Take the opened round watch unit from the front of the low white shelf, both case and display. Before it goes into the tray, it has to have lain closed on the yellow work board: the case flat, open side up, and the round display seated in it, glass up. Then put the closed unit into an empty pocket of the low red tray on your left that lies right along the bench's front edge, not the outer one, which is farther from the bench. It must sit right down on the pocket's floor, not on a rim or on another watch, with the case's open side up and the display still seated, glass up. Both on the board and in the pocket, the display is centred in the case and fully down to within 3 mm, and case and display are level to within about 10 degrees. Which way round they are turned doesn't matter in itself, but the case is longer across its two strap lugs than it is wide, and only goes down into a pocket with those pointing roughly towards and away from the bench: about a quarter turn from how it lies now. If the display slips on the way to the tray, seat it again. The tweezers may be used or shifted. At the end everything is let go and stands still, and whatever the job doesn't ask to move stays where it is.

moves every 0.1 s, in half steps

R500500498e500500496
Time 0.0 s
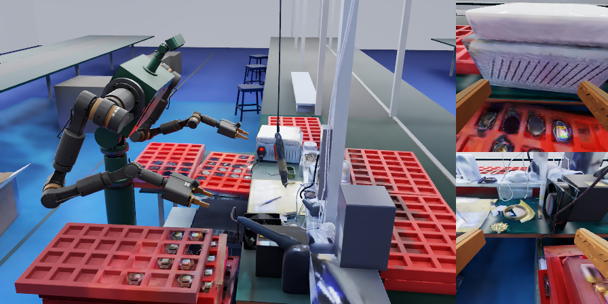C520 R483667593593536491490501401072e343666602 L526676800593536489489498401072e387678817

R501496490496498498500e498496480
R502492484494498497500e496494462
R504490479494496497500e496490444
R505486475491492495500e496484426
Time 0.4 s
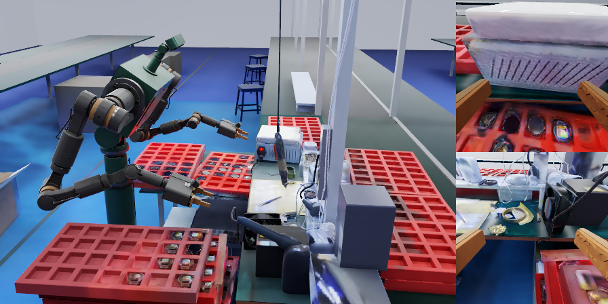C520 R484665590594533493493499400072e342664594 L526676800593536489489498401072e387678817

R507482471489492495500e496476414
R509480469487490495500e501470403
R511474471487488493500e504458393
R513472470485486496500e509446382
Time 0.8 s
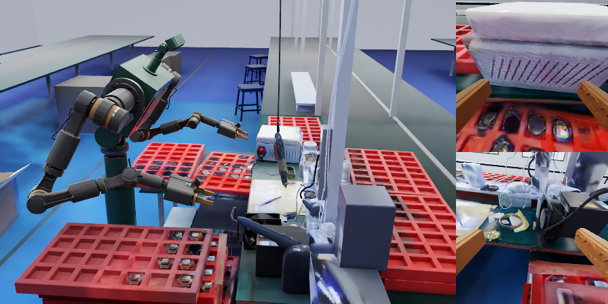C520 R486661584596529498500492400072e343657573 L526676800593536489489498401072e387678817

R515470472485482496500e515434378
R516466478485480496500e519420379
R514466482486478500500e527408382
R517464486484476502500e534396388
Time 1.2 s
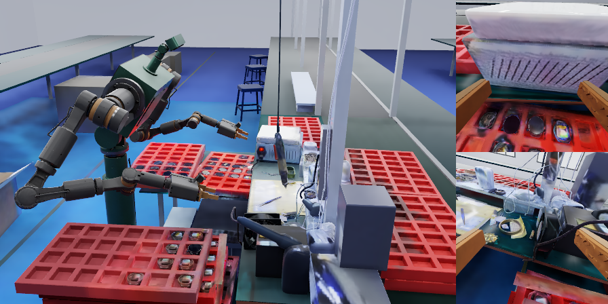C520 R489654580595528510515483403072e348639548 L526676800593536489489498401072e387678817

R517460492484474502500e543384395
R516462496485474506500e548374404
R514466502485474508500e555366417
R513468507485474510500e559362433
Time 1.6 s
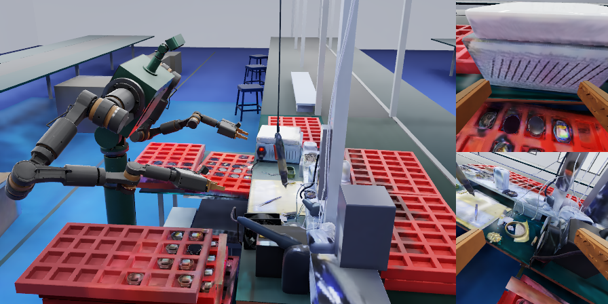C520 R493647580591534525534476409072e358613529 L526676800593536489489498401072e387678817

R511472511483474514500e563358449
R510474513483476514500e566358462
R508476515484478516500e568360478
R506480517484480518500e568366492
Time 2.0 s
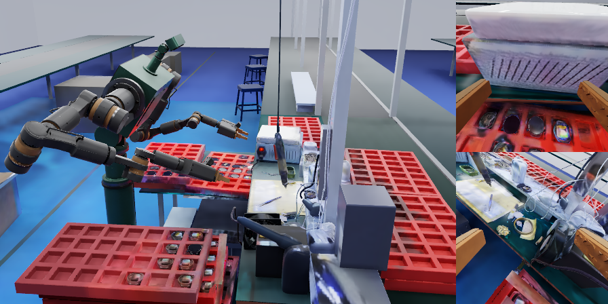C520 R494642583580548535552473419072e372584522 L526676800593536489489498401072e387678817

R504482518484482518500e565374505
R502486516484484518500e562386515
R500490518484486518500e559394522
R500490516484488516500e553406528
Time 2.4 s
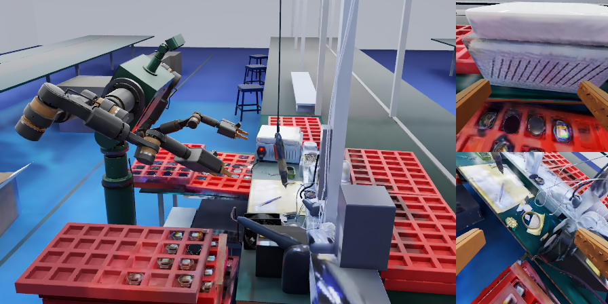C520 R495640586569562537563473427072e384561524 L526676800593536489489498401072e387678817

R498492514488490515500e544422529
R497494512489492511500e537436528
R499496510491494509500e529452525
R497498508493496507500e524464519
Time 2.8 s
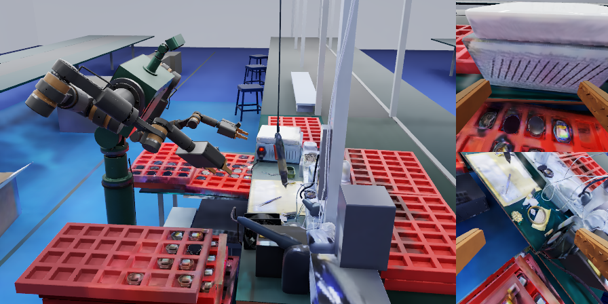C520 R494639588562570536568475432072e391548530 L526676800593536489489498401072e387678817

R499498506494496503500e513480511
R498498504e506492503
R500498504
hold
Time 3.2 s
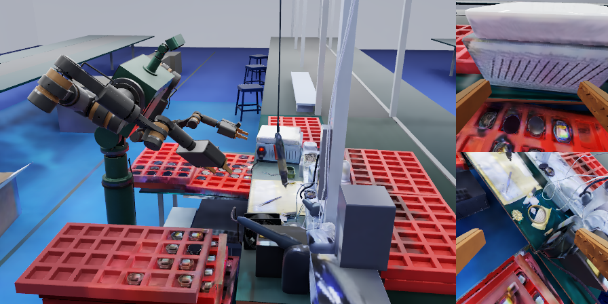C520 R494638588561571535569474433072e393546531 L526676800593536489489498401072e387678817

hold
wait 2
R513502511498494502500
R527506521498490502500
R553514544498480502500
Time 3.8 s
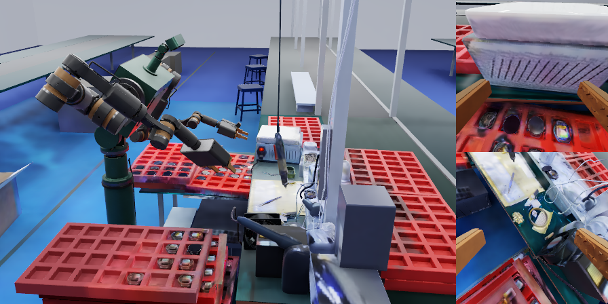C520 R499639592558572538574474438072e401546531 L526676800593536489489498401072e387678817

R576520564496470504500
R591526576497462506500
R600526583497458506500
R604528583496460504500
